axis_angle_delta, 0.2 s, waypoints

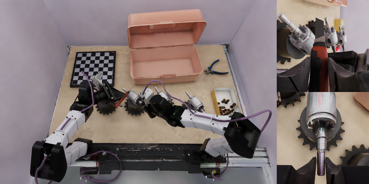R 225 -1 97, 54 57 -62, 74 -67 3, 16. L 266 127 168, 57 -73 -38, -2 -47 88, 31. Camera -145 12 977, 47 3 -88, 2 -100 -3

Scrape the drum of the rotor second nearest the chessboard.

right position: 0.0 0.0 -0.1; rotation: 0.77 -0.30 0.56 0.7; gripper: 0.0
left position: -0.2 0.1 -0.4; rotation: 0.15 0.83 0.53 0.7; gripper: 0.0
